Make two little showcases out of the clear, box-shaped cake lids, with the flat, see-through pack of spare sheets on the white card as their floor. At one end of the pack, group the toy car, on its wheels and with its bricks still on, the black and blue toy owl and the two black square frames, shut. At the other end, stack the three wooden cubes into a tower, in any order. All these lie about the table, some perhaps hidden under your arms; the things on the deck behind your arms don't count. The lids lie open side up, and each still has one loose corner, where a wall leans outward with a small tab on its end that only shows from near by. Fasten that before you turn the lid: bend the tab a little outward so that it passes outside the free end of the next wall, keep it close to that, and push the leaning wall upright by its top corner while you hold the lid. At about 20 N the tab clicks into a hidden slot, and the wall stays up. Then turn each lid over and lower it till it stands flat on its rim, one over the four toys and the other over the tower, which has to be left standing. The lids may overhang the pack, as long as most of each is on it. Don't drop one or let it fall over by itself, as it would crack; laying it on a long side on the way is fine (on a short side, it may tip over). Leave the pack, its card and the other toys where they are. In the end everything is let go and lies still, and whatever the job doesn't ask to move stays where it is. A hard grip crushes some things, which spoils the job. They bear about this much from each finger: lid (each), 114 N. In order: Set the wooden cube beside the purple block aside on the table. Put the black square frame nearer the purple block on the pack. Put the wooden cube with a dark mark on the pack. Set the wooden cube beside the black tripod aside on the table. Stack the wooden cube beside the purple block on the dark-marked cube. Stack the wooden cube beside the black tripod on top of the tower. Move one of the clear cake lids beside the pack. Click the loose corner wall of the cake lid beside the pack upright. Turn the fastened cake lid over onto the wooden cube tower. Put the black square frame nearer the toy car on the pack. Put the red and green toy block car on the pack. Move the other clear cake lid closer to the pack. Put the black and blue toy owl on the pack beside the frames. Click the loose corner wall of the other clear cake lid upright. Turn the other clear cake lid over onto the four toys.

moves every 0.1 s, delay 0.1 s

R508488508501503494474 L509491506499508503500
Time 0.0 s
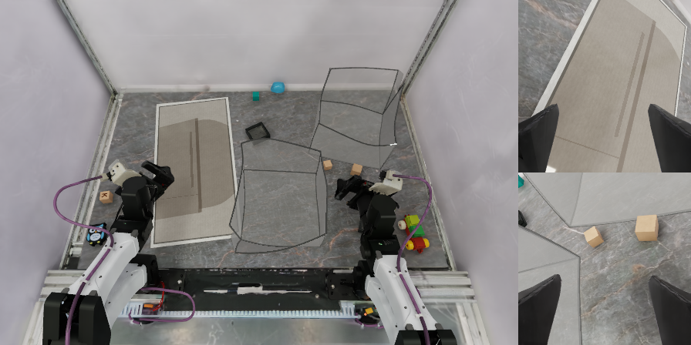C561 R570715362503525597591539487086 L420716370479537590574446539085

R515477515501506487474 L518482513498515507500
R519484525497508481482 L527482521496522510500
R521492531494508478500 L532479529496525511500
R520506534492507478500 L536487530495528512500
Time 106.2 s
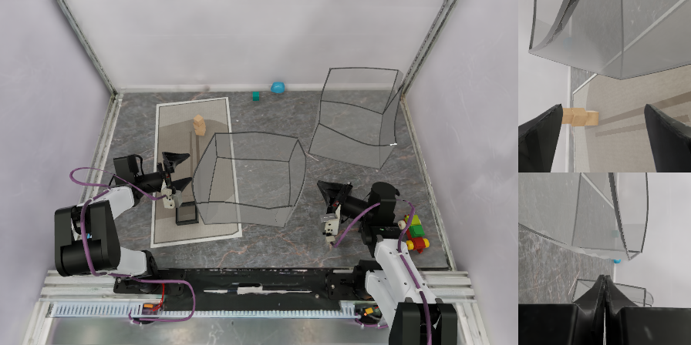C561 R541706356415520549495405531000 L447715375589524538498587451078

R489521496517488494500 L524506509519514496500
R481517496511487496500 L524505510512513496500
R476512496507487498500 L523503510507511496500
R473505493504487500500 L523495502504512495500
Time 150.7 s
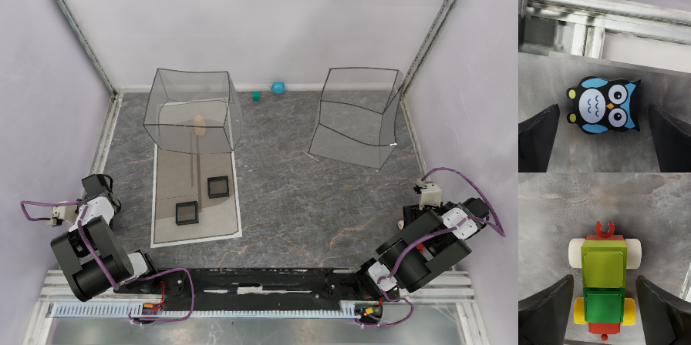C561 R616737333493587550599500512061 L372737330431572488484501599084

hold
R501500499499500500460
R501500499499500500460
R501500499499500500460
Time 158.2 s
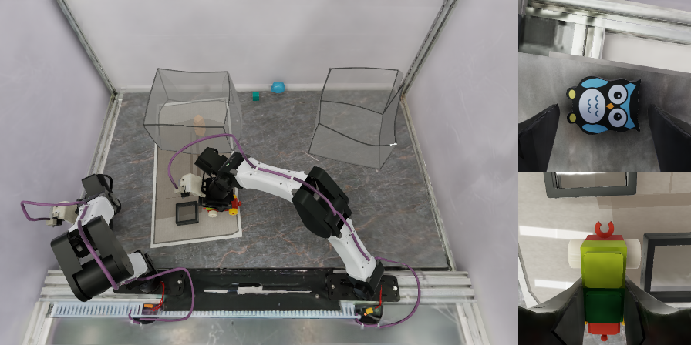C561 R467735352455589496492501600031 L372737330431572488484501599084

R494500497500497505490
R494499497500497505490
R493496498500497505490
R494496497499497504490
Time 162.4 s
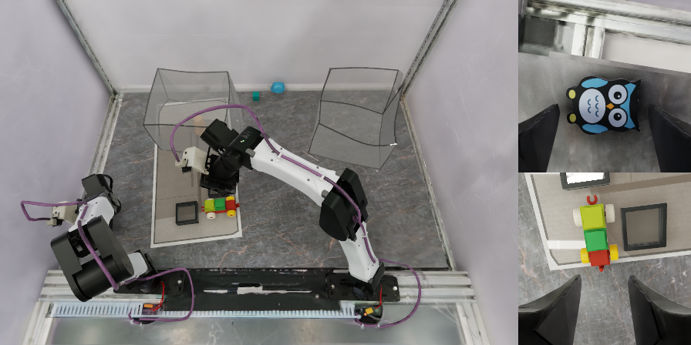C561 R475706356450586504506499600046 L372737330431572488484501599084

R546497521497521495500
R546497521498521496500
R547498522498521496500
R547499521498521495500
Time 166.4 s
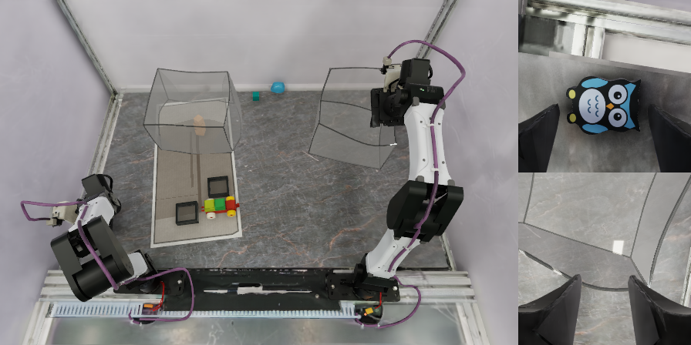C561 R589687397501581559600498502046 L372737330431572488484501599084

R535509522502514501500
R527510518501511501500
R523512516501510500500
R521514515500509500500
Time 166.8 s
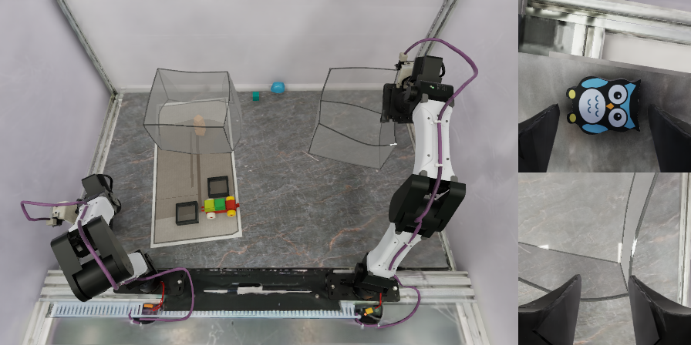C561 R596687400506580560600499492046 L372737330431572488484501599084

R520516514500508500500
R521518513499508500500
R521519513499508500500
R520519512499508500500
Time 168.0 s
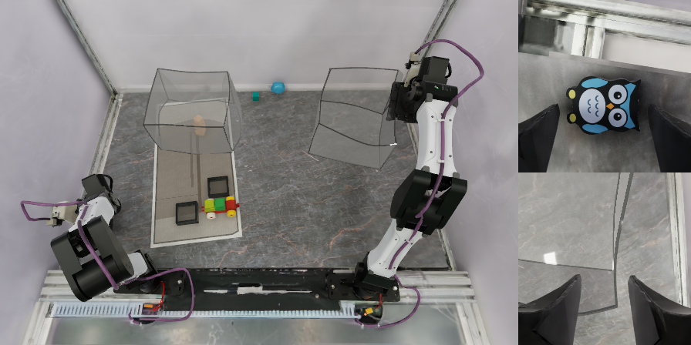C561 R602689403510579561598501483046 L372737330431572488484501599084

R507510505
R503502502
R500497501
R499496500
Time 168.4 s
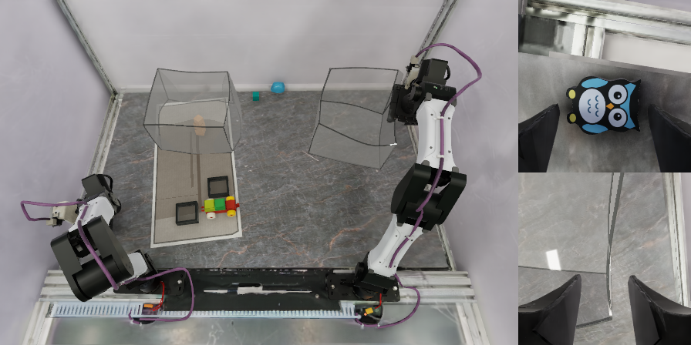C561 R604693405512580559598500480046 L372737330431572488484501599084

R499497499
R499497499
R499497499
R499497499
R499497499
R499497499
R499497499
R499497499
R499498499
R499497499
R499498499
R499498499
R499498499
R499498499
R499498499
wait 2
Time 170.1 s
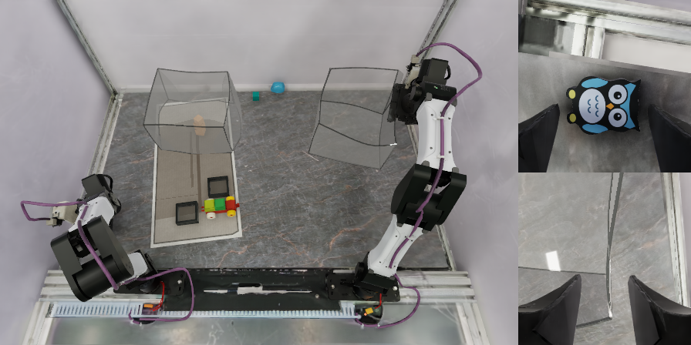C561 R604693405512580559598500480046 L372737330431572488484501599084

hold
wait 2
R500512503501501500500
R501522505502502499500
R501531504
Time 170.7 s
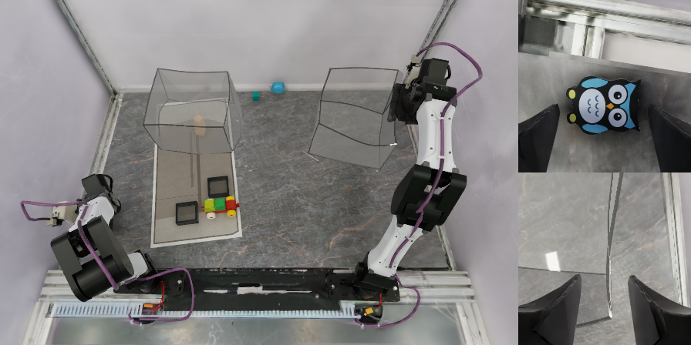C561 R604693404512579560598500480046 L372737330431572488484501599084

R502529505
R502521507503501499500
R502509508504501499500
R502506507504501499500
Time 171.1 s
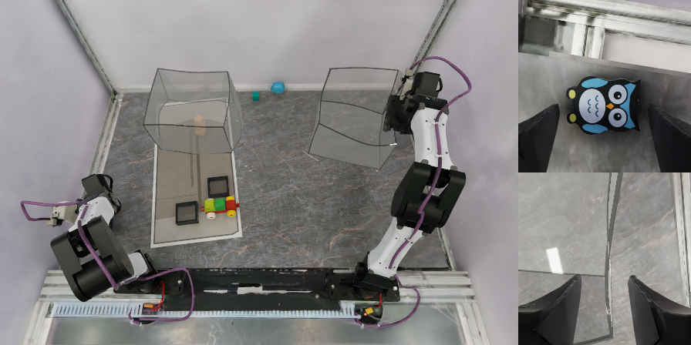C561 R604703403512581558598500479046 L372737330431572488484501599084

R501507505
R501510502
R500511502501501500500
R501510502
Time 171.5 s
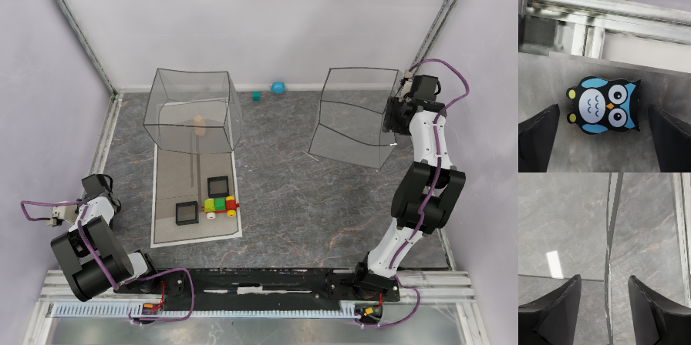C561 R604705404513580559598500479046 L372737330431572488484501599084

R501510502
R500511501500501500500
R500508501
R501504503
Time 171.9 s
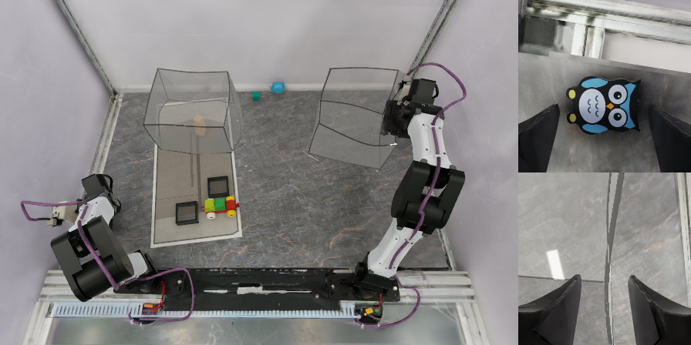C561 R604708403513580559598500479046 L372737330431572488484501599084

R501503503
R500503503
R501503503
R500503503
R500503502
R500504502
R500504501
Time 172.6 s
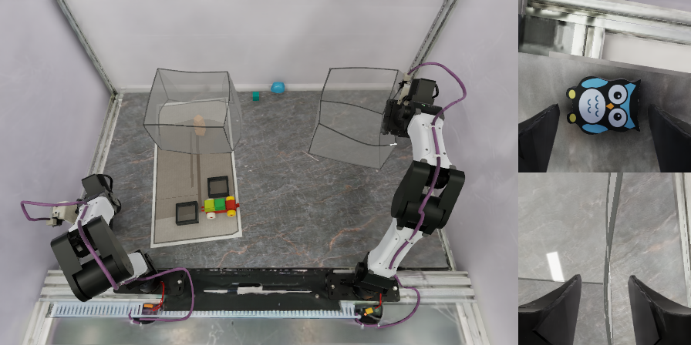C561 R605707404513579560598500478046 L372737330431572488484501599084

R500505500
R500505499
R500505499
R499504499
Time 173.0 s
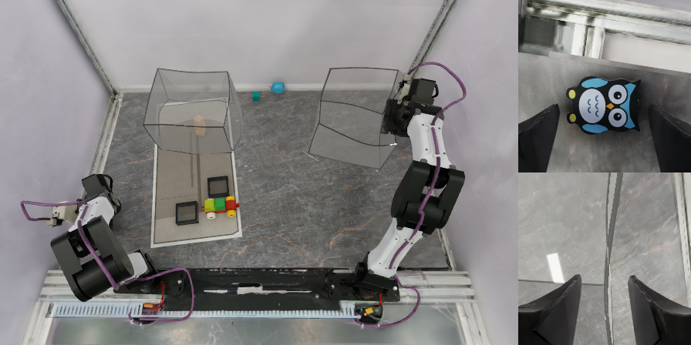C561 R605708404514579560598500478046 L372737330431572488484501599084

R500504499
R500504499
R500503499
R500502500
hold
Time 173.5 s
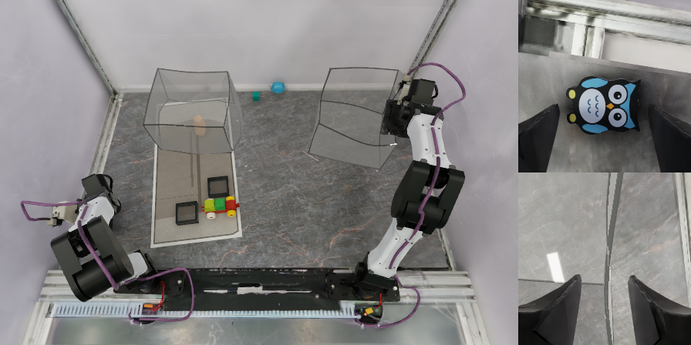C561 R605708404513579559598500478046 L372737330431572488484501599084

hold
hold
hold
hold
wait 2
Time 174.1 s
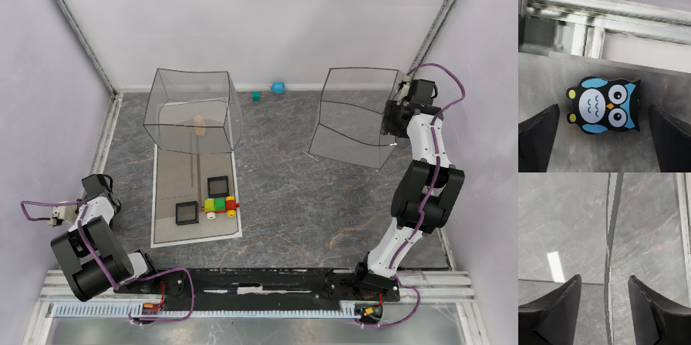C561 R605709404513580559598500478046 L372737330431572488484501599084

hold
R500499500500500500460 L500500500500500500460
R500499500500500500460 L500500500500500500460
R500499500500500500466 L500500500500500500460
R499499500500500501495 L500500500500500500460
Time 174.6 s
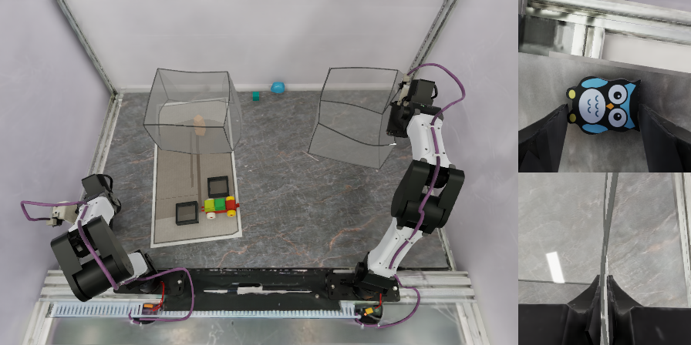C561 R605709404514580559598499478004 L372737330431572488484501599066

L500500500500500500460
L500500500500500500460
hold
L500500499
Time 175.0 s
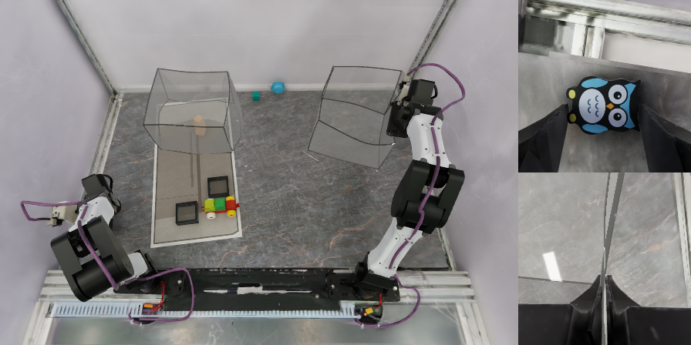C561 R605709404514580559597499478002 L372737330431572488484501599066

L501501499499500500490
R498500499 L503500494497500499490
R498501498 L506500490495500497490
R498499496498499501498 L505489489494500497490
R497497495 L505478490494500497490
R499488496498502501498 L506465500498504499490
R502481498500505501498 L506457510501507501490
R495477495501510500498 L517465516502515501490
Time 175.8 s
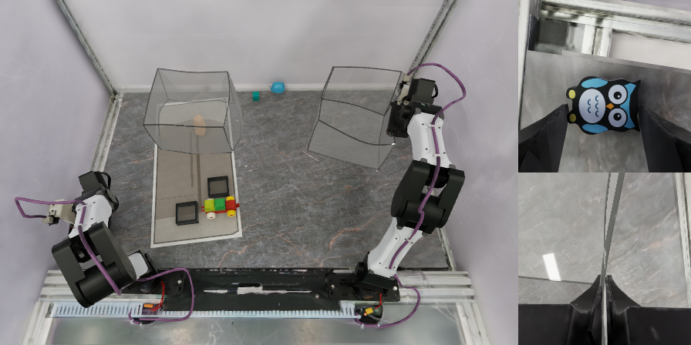C561 R605708403514581557597500477002 L373731329432572487485503599066

R488476492503514499498 L527477519500521500490
R476481485503516498498 L532489517497523499490
R468480479504517497498 L531495515497521499490
R469480475505517497498 L526498512497518499490
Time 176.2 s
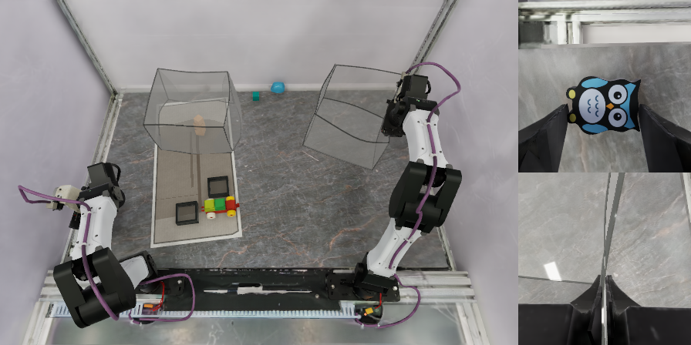C561 R597706401518583553595501467002 L382723336430571505507500600066

R472481473505518496498 L525498512498518499490
R474485474505520496498 L525499512498518499490
R474489473504520496498 L526500512498518499490
R473490472504520496498 L526502512497519499490
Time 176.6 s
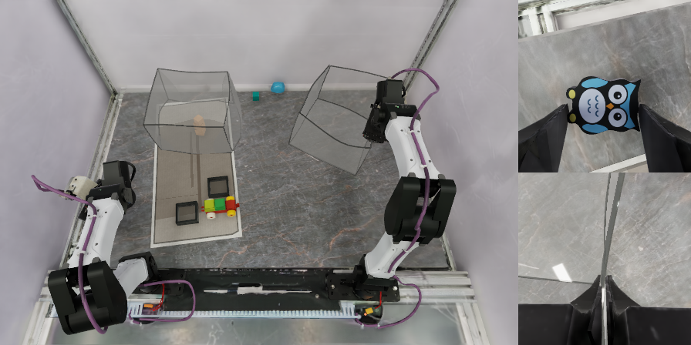C561 R585704394524583551591500458002 L388722340431570517522499597066

R473490472504520496498 L526502512497519499490
R475489472504520496498 L526502512497519499490
R475489472504520496498 L527502513498519499490
R475490472504520495498 L528502514498520499490
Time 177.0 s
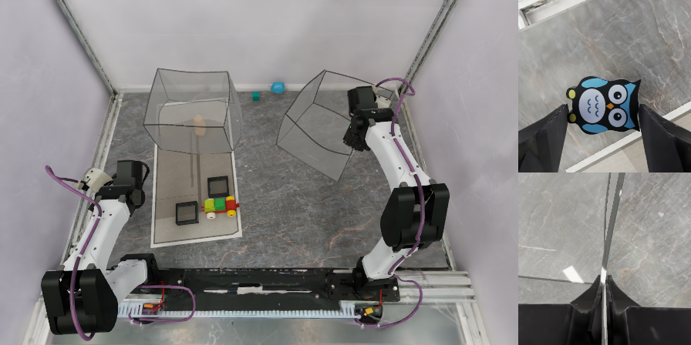C561 R572704387530583547585499447002 L396721345435570528540500592066

R477490472504519495498 L527501515499519499490
R476488474505519495498 L528501517500520499490
R477487476506518495498 L528500518500520499490
R477485479506517494498 L528500519501520498490
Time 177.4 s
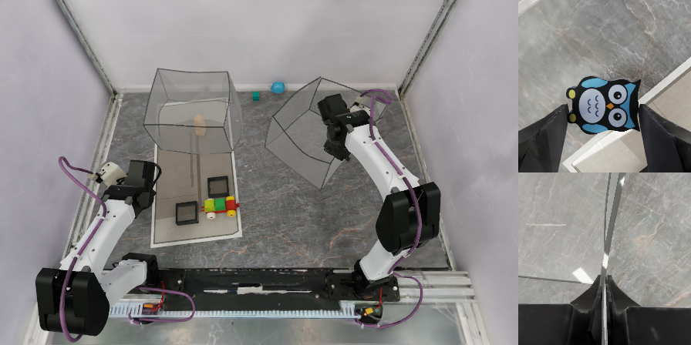C561 R559705379535584542578498437002 L403721348441571539557502582066

R475487483506516494498 L529499520501521498490
R474490486506516494498 L531499521501521498490
R479494488505515493498 L530499520500521499490
R482498489505513493498 L534499523500523499490
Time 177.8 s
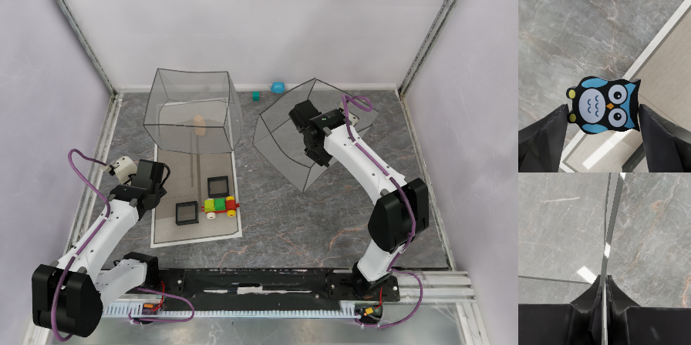C561 R543703374539583539571500429002 L412721353451571551573501568066

R484501490506511493498 L538497526501526499490
R495503495506508493498 L543495529502529498490
R505504499506506493498 L546492532503530498490
R512503503505504493498 L547491534504530497490
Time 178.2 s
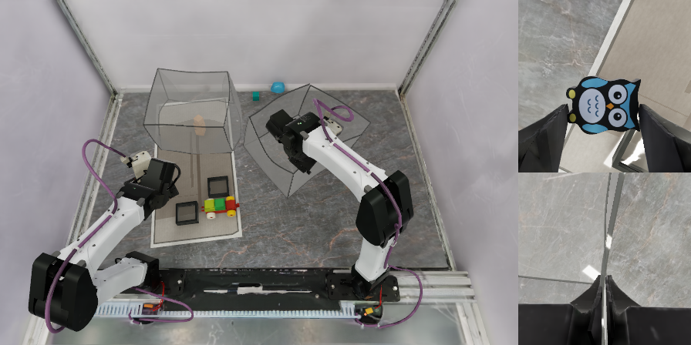C561 R535706371541583537566501425002 L421722357462572558585503552066

R516505504505504492498 L549489536505531497490
R517506503504502492498 L548490537506529496490
R517508502503502492498 L547492537507527496490
R516505502503501492498 L537504530506520497490
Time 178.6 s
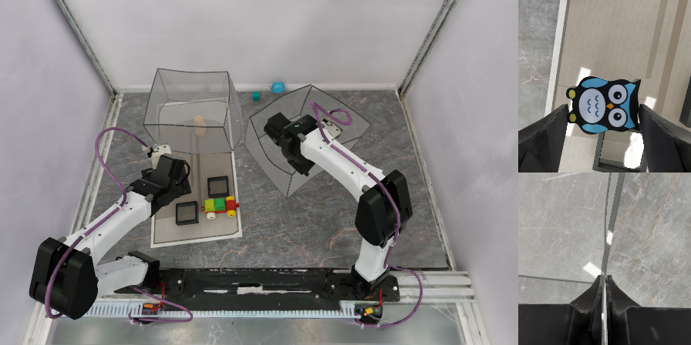C561 R535707371543582538565502424002 L432723364479573565596503528066

R515502501502501493498 L528512522506515497490
R514501500502501493498 L519514516505510497490
R514500500502501493498 L513517509503507497490
R514500500502501493498 L510517506502505498490
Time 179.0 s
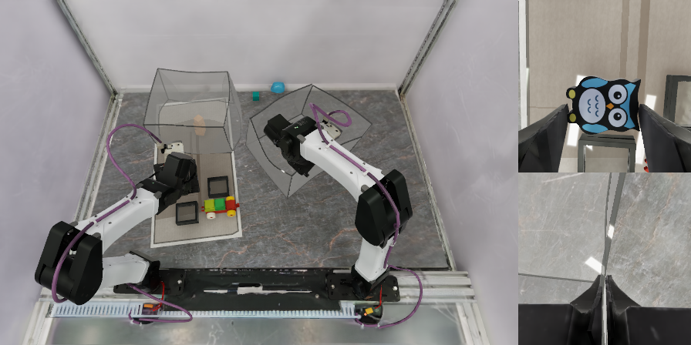C561 R535708371543582538565502424002 L438727368487572568599502517066

R515500500502501493498 L509515505502504498490
R513499501502501494498 L508510505503504498490
R511498501502501495498 L508508504502504498490
R510498501502501495498 L508507504502504498490
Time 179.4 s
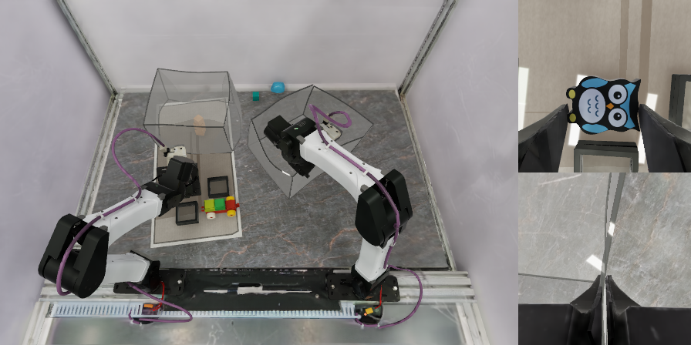C561 R536709371545581538564501423002 L438731368488572568599502515066

R510498501501501495498 L508509503501504498490
R509498501501500496498 L507510501501504498490
R506498501 L507510501500503498490
R503498500 L506509501500503498490
